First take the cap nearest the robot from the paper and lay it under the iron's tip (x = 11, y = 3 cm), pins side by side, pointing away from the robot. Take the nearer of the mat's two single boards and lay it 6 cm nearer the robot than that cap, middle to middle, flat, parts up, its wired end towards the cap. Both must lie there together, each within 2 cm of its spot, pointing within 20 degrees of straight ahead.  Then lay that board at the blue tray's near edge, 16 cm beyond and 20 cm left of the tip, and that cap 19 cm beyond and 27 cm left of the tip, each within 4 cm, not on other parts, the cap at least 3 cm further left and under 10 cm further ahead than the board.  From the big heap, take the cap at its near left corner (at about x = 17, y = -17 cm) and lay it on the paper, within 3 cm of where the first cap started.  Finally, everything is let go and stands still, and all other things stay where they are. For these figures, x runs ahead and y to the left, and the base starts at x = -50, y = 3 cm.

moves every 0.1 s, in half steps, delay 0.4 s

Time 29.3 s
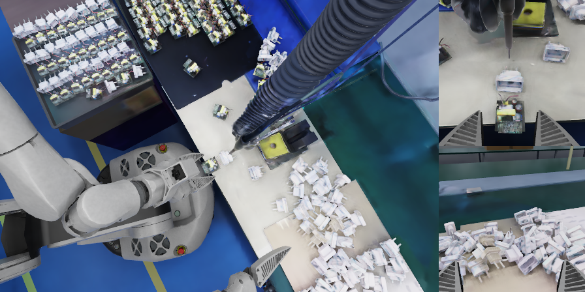C582 R547647193587546518521500402119e393623171 L491668260548584526546500411063e413538284 E500533

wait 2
L506520501
L515538505500498500500
L518544510
L516540510
L509524506500498500492
L502510502500498500492
L500502500500500500484
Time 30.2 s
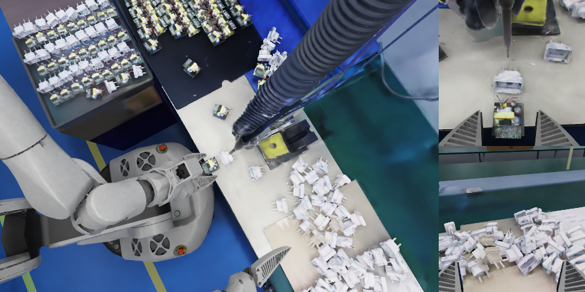C582 R547647193587546518521500402119e393623171 L494673261548584526547500412063e414540283 E500533

L502500502500500500484
L502500502500500500484
L502500502500500500484
L500500500500500500484
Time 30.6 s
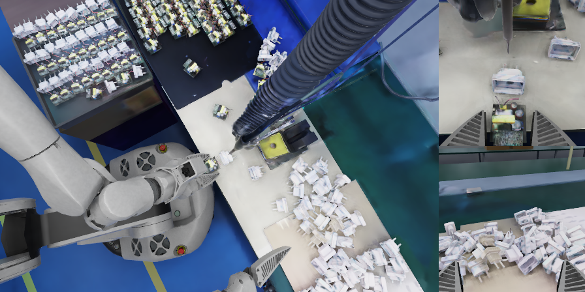C582 R547647193587546518521500402119e393623171 L495676262547584526548500412044e414543282 E500533

L500500500500500500484
L500500500500500500492
L500500500500500500492
L500500500500500500492
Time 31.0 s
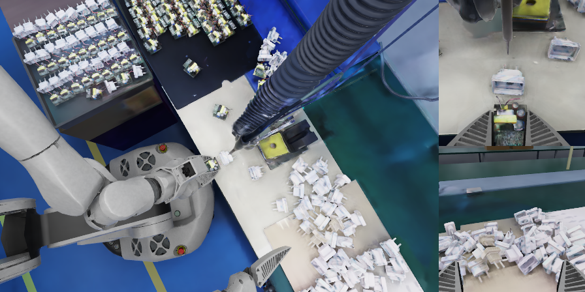C582 R547647193587546518521500402119e393623171 L495676262547584526548500412038e414543282 E500533

hold
L500486500
L500472500
L500462502
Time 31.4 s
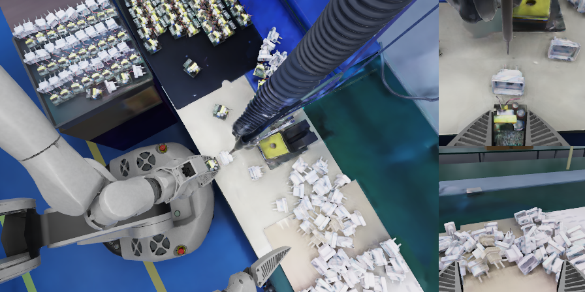C582 R547647193587546518521500402119e393623171 L495676262547584526548500412038e414543282 E500533

L500458502
L489452512
L481446522
L487464520
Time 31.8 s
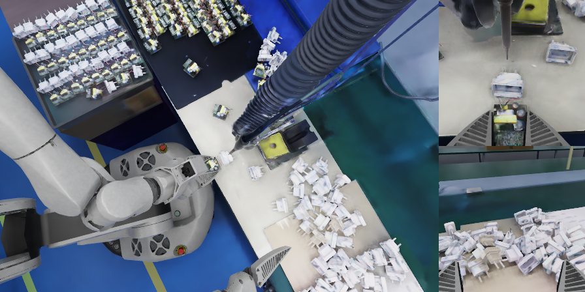C582 R547647193587546518521500402119e393623171 L495671262547584525547500412038e413539284 E500533

L495484511
L497498505
L497500503
L497500503
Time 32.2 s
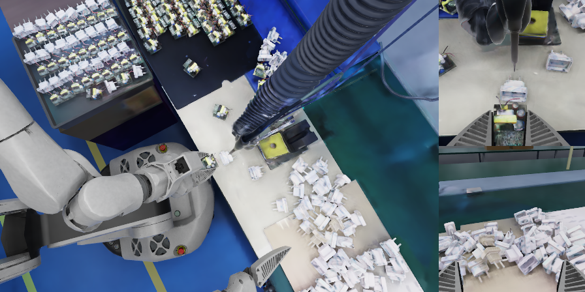C582 R547647193587546518521500402119e393623171 L493663264548584525547500412038e412534287 E500533

L497500503
hold
hold
hold
L497500524
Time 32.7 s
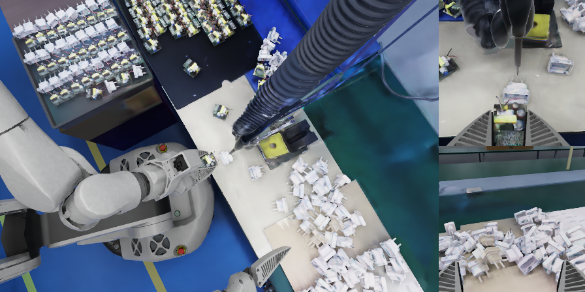C582 R547647193587546518521500402119e393623171 L493663264547584525547500412038e411533288 E500533

L496500546500502500490
L499498561
L500496567500506500490
L500496557500506500490
L504494558498506500490
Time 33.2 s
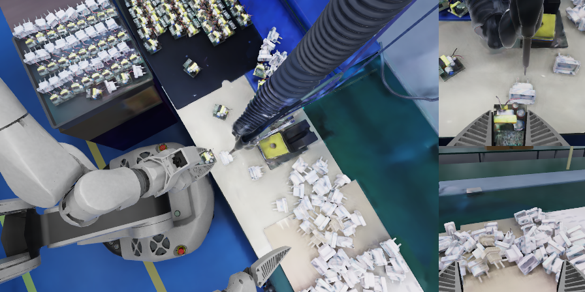C582 R547647193587546518521500402119e393623171 L492664270547584526548501412038e410532290 E500533

L504496564498506498490
L505496571500504498490e477486532
L508496567500506500490e480488526
L518492567500506500490
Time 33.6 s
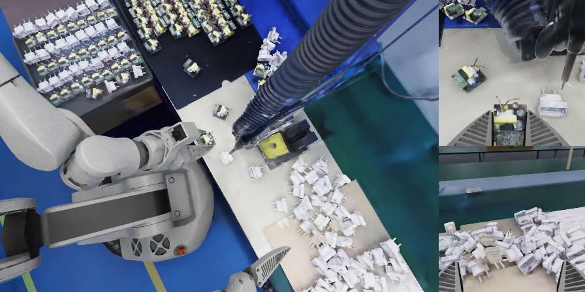C582 R547647193587546518521500402119e393623171 L492664284548584524544500410038e405530299 E500533

L518494569500506500490
L522496568500506498490
L528496568500506498490
L528498568500506500490
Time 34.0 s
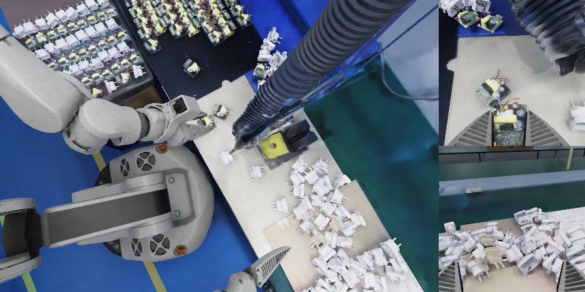C582 R547647193587546518521500402119e393623171 L493664299548585523541501409038e401528305 E500533

L535498563500506500490
L542500560500506500490e503522505
L543504556500506500490e508528500
L547510547500506502490
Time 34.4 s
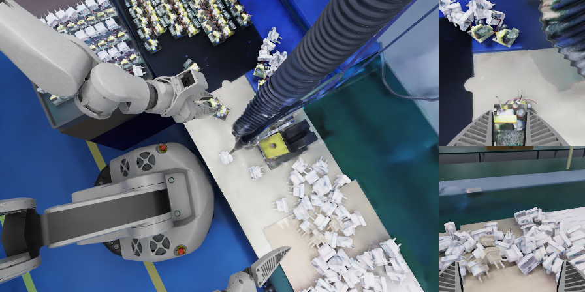C582 R547647193587546518521500402119e393623171 L499663312550584521538500407037e400529307 E500533

L557510537502506502490
L550510525
L538524514
L533534509500504502490
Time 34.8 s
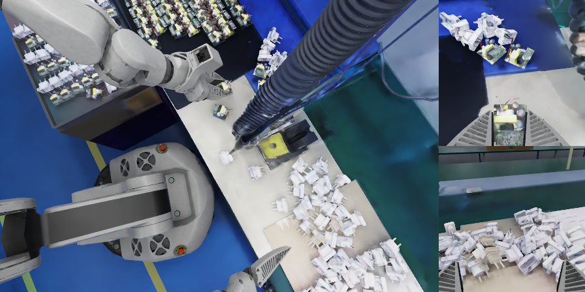C582 R547647193587546518521500402119e393623171 L509663324551584519535500406037e402534305 E500533

L525536506
L514536503
L507532497
L501528496
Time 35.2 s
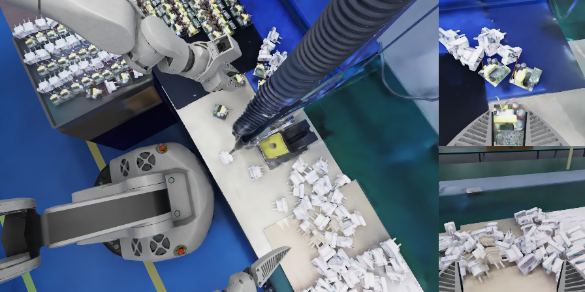C582 R547647193587546518521500402119e393623171 L518666328551584518533500406037e408542299 E500533

L501524496
L501518496
L499516496
L499516496e499514504
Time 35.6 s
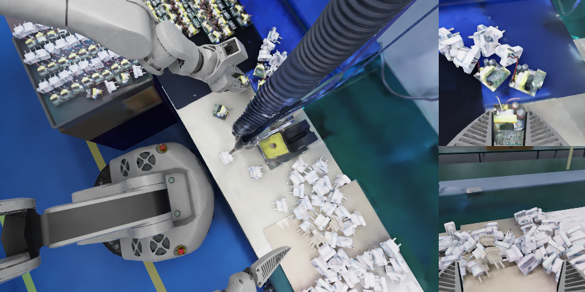C582 R547647193587546518521500402119e393623171 L520671329551584518533501406037e410548295 E500533

L499518496
L490520506
L493512503500502502527
L497508497500502500527
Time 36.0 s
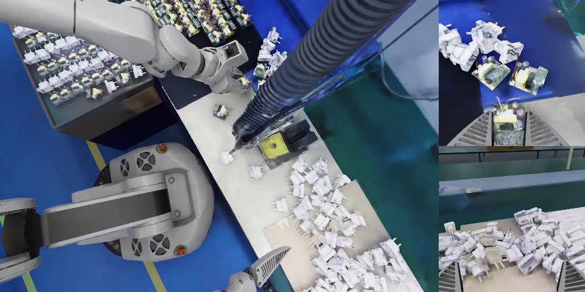C582 R547647193587546518521500402119e393623171 L521673328551584518532500405037e411551294 E500533

L497506497500500500518
L498504500
hold
hold
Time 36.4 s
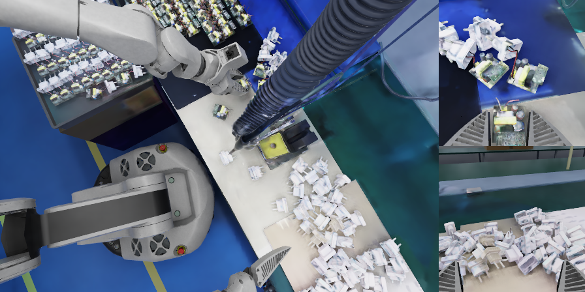C582 R547647193587546518521500402119e393623171 L520675328551584517532500405060e411553295 E500533

L487484495500502500505
L473466490500502500505
L457448482
L444442474
L444450467501500494500
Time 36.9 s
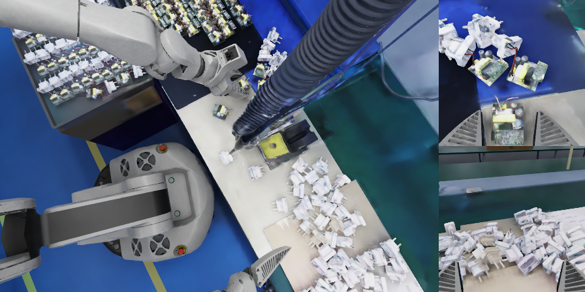C582 R547647193587546518521500402119e393623171 L518674327551585517532500405066e408548299 E500533

L446460466501502494500
L447470464
L448476464501502496500e453482547
L447482462501502494500e453492545
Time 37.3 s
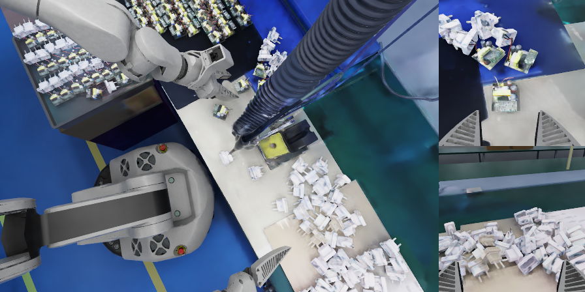C582 R547647193587546518521500402119e393623171 L508667322551584518532501405067e402538307 E500533

L443492463
L453492453499502494500
L461494444502502492500
L461498442
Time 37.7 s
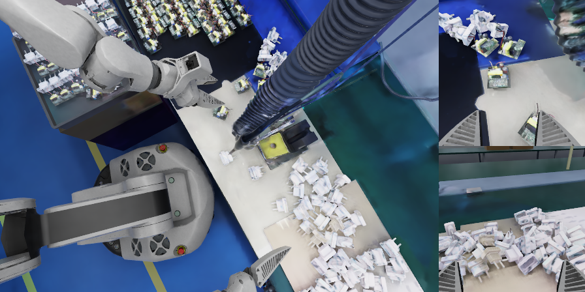C582 R547647193587546518521500402119e393623171 L495663314554583518530501405067e393532316 E500533

L477502436501502496500
L491506428501504494500
L498508426501504494500
L508512428
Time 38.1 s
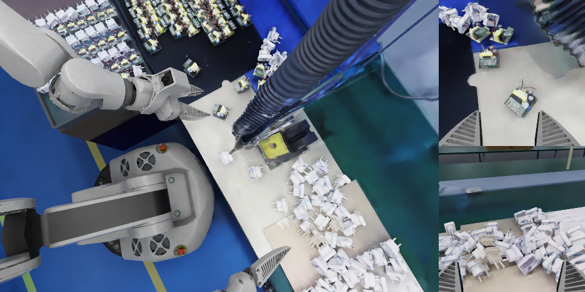C582 R547647193587546518521500402119e393623171 L487662304556581518530501405067e390532319 E500533

L516514428501504496500
L516516434
L524516436501504496500
L528514439
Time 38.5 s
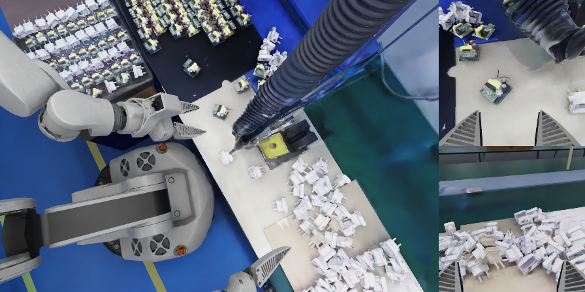C582 R547647193587546518521500402119e393623171 L488663289560578518529500404067e395535314 E500533

L521514451
L519512461502502498500e531504453
L517510467e529500453
L520502465
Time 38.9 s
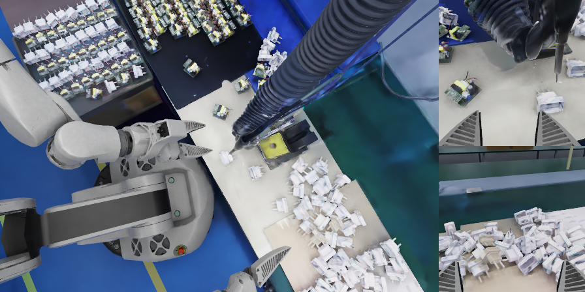C582 R547647193587546518521500402119e393623171 L492665278562576517527500404067e402538308 E500533

L518500473498502498500
L510504484
L507506487e512494472
L507504485e514490466
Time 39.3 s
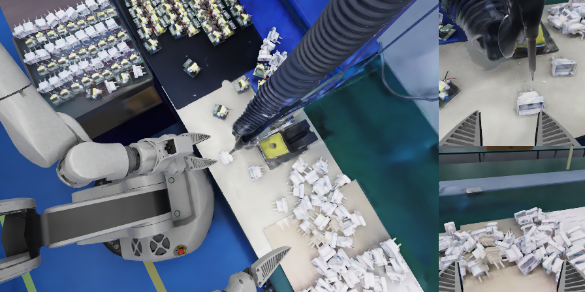C582 R547647193587546518521500402119e393623171 L496666271563576518526501404067e407539300 E500533

L516494483
L514496485501502496500
L509500486
L507502487e510496473
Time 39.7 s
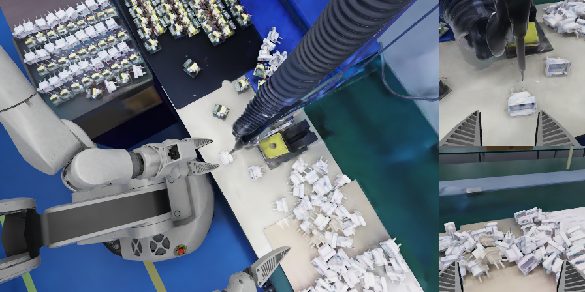C582 R547647193587546518521500402119e393623171 L497668269563576518527500404067e409539297 E500533

L506500491e507492479
L508494492
L505496497
L505498497
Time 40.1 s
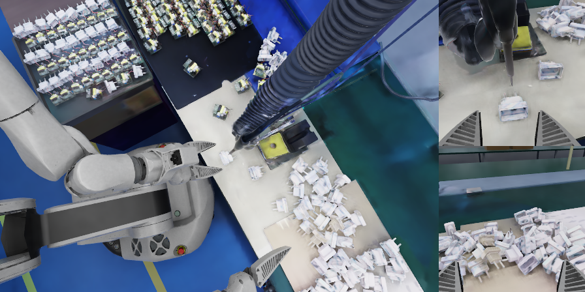C582 R547647193587546518521500402119e393623171 L498668267563575518526501404067e410539293 E500533

L505498497
hold
hold
hold
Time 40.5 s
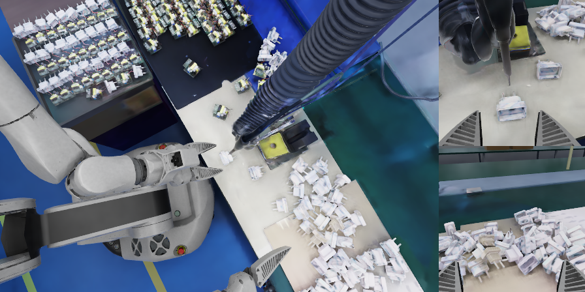C582 R547647193587546518521500402119e393623171 L499668267564575518526500403067e411539291 E500533

hold
L508510502500492500500
L518520504500484500500
L523534507500482500500
L523538509502484500500
L513528507502490502500e513516460
L509522504500496502492e508506465
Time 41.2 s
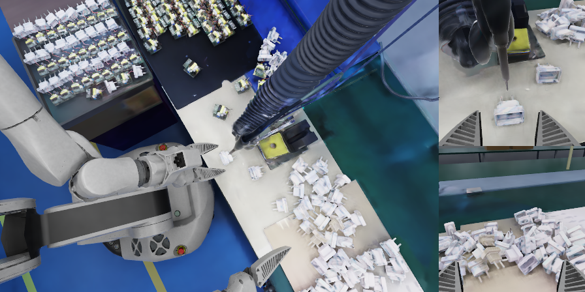C582 R547647193587546518521500402119e393623171 L502668267563575520531500405067e412541289 E500533

L518512502500498498492
L511508505500498498484
L500508502500498500484
L498504502500500500484
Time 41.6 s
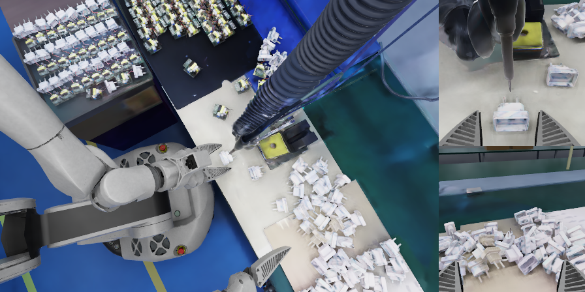C582 R547647193587546518521500402119e393623171 L506675268561575525538500408061e415546282 E500533

L498502502500500500484
L497502503502500502484
L497502503502500502492
L497502503500500500492
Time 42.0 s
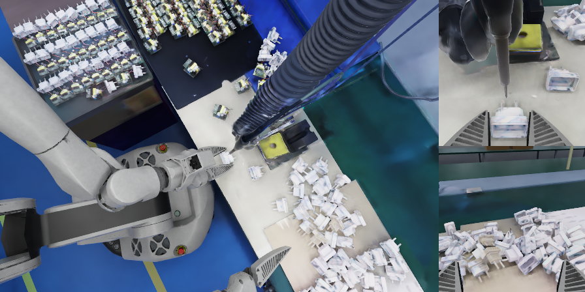C582 R547647193587546518521500402119e393623171 L507675268562575526539500408046e415547280 E500533

L497494503500500500492
L498486502
L500476502e500472492
L500470502e498468491
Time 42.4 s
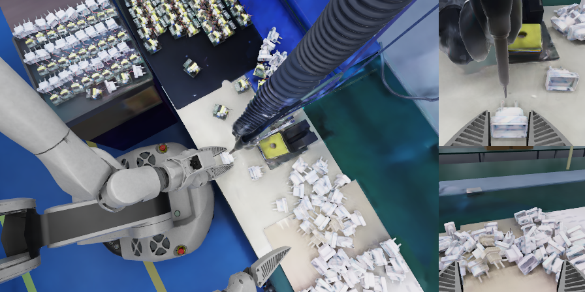C582 R547647193587546518521500402119e393623171 L507675268561575526539500408046e415546280 E500533

L507474495
L505488497
hold
hold
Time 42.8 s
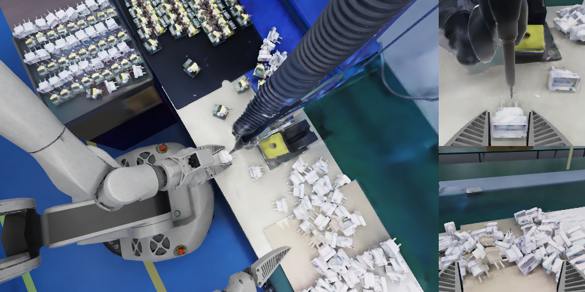C582 R547647193587546518521500402119e393623171 L506672269561575526539500408046e415544280 E500533

L486492515
L474486535
L470480553
L469476559
L474478552
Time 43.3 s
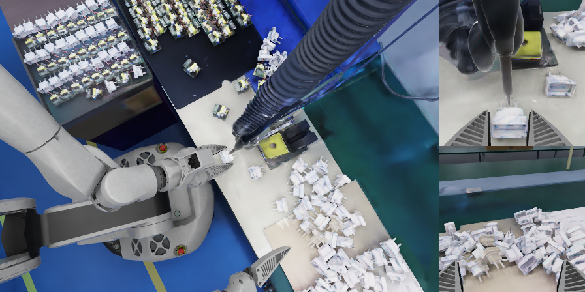C582 R547647193587546518521500402119e393623171 L504671271561575526539500408046e414540283 E500533

L480480555
L482480562
L481480568
L489482569
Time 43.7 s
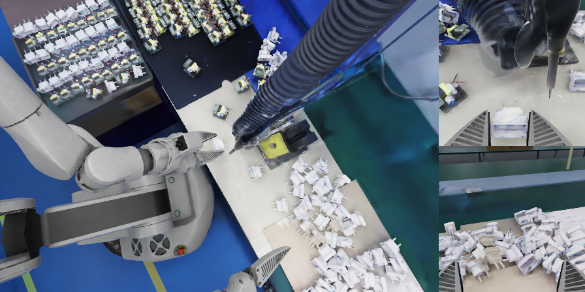C582 R547647193587546518521500402119e393623171 L498668280561575526539501408046e411536290 E500533

L493486570
L497488571500502500490
L503490570
L511490572e467502550
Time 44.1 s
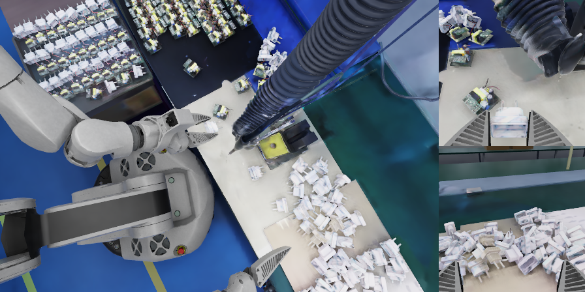C582 R547647193587546518521500402119e393623171 L494665296561575526539500408046e406531299 E500533

L513492572e466508552
L509502580
L514502577
L519498574
